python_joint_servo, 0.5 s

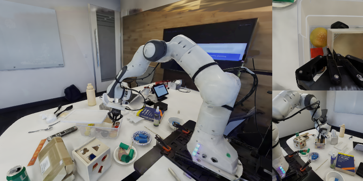R joints 2 54 5 -99 29 146 29, 612 132 75, -9 34 -94, 76 63 16, 6. Camera -94 563 658, 68 -65 -34, -68 -73 3
arm.servo_j([0.042, 0.937, 0.087, -1.728, 0.503, 2.552, 0.500])
arm.gripper.move(0.006)

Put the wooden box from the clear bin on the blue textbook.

arm.servo_j([0.326, 0.840, -0.135, -1.808, 0.346, 2.571, 0.787])
arm.gripper.move(0.000)
